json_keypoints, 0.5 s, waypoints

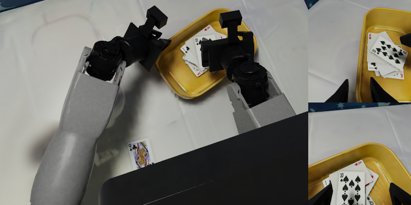R 450 -214 109, 75 -9 -66, -13 -99 -1, 75. L 496 -82 98, 26 -73 -63, -91 -41 10, 30. Camera 158 54 990, 21 -7 -97, -32 -95 0
{"right": {"points": [360.2, -202.5, 187.9, 455.9, -166.3, 109.0, 443.5, -261.0, 108.5]}, "left": {"points": [465.1, 5.7, 174.0, 473.9, -91.9, 100.4, 518.9, -71.6, 95.6]}}

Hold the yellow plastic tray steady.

{"right": {"points": [364.3, -189.3, 187.1, 456.6, -153.0, 104.2, 443.0, -248.3, 103.2]}, "left": {"points": [497.4, -30.5, 177.2, 491.9, -127.5, 102.4, 539.2, -113.3, 97.1]}}
